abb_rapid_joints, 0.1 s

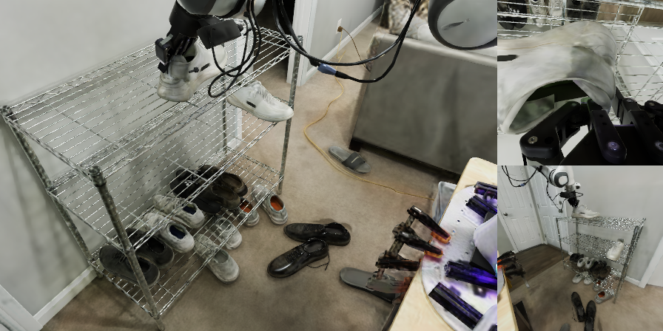R joints 29 44 -26 -74 41 139 -20, 835 182 257, 44 23 -87, -19 97 16, 20. Camera 200 664 647, 44 -58 -69, -78 -62 2
MoveAbsJ [28.8,43.5,-25.9,-73.9,40.9,139.3,-19.6], vmax, fine, tool0;
g_MoveTo 20.4;

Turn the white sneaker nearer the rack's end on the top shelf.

MoveAbsJ [31.7,49.3,-32.1,-67.6,37.5,139.7,-0.3], vmax, fine, tool0;
g_MoveTo 0.1;
